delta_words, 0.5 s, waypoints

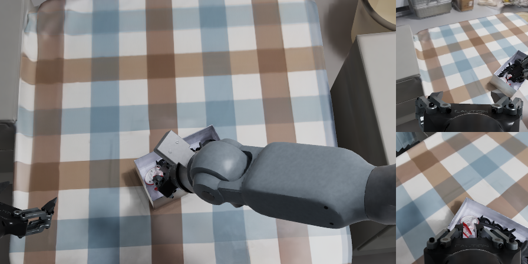R -80 1101 355, -39 88 27, 57 0 82, 21. L -286 941 273, 21 75 63, 95 0 -32, 90. Camera 1171, 0 93 38, 100 0 0

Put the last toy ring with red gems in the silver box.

R right 2 down 15 away 2 tipaway 0 open 10 L right 0 open 1
